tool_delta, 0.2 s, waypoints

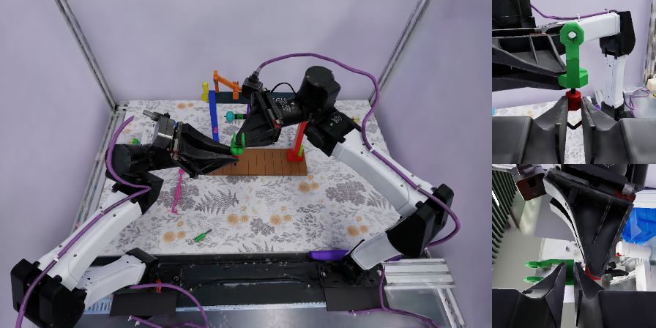R -4 433 359, -94 -3 -34, -8 99 12, 10. L -19 457 341, 94 -34 -6, -1 14 -99, 14. Camera 899, 2 82 57, 100 -2 0

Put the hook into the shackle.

R500500500500500500490 L505501504500501499486
